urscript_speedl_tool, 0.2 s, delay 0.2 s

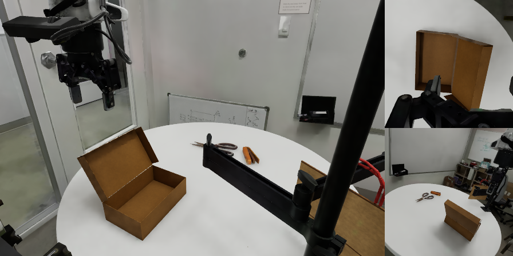R -211 169 471, -2 100 0, -90 -2 43, 87. Camera 473, 0 42 91, 100 0 0

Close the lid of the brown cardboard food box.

speedl(in_tool([-0.021, 0.033, 0.108, 0.04, -0.17, 0.10]), a=5)
rq_move(1)
